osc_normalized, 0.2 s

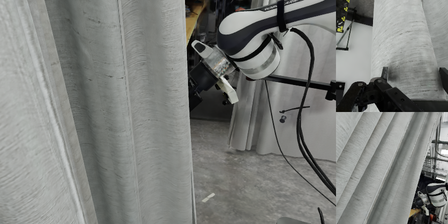R 555 -267 337, 61 37 -70, -51 86 0, 74. Camera 307 372 736, 31 -80 -51, -93 -36 0

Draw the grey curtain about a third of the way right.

[0.031, -0.187, -0.004, 0.000, 0.000, 0.000, 0.23]
